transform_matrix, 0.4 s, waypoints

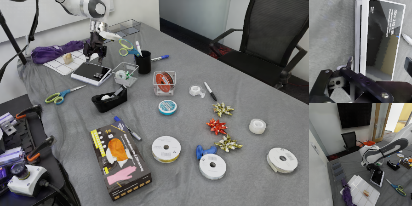R 524 256 53, -45 -22 -86, -78 -38 50, 88. Camera 265 -721 615, 40 62 -67, 81 -58 -6
matrix: 0.437 -0.777 -0.454 0.524 -0.900 -0.379 -0.217 0.256 -0.004 0.503 -0.864 0.053; gripper: 0.088

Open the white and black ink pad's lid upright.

matrix: 0.434 -0.745 -0.506 0.525 -0.901 -0.360 -0.243 0.256 -0.001 0.561 -0.828 0.051
